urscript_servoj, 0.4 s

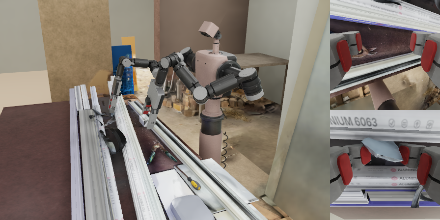R joints -31 74 -113 46 25 -84 9, 592 -564 45, 27 -3 -96, 10 99 0, 48. L joints -154 -105 128 -75 -44 105 -60, 479 75 193, 13 -41 -90, -6 -91 40, 106. Camera 946 1678 866, -32 -88 -34, -94 34 0
servoj([-0.5415, 1.2978, -1.9803, 0.7966, 0.4394, -1.4743, 0.1601]) # right
rq_move(140) # right
servoj([-2.6862, -1.8295, 2.2405, -1.3174, -0.7753, 1.8324, -1.0543]) # left
rq_move(0) # left

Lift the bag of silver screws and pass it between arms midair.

servoj([-0.5360, 1.3008, -1.9833, 0.7783, 0.4408, -1.4622, 0.1540]) # right
rq_move(195) # right
servoj([-2.6849, -1.8254, 2.2396, -1.3194, -0.7757, 1.8353, -1.0537]) # left
rq_move(1) # left
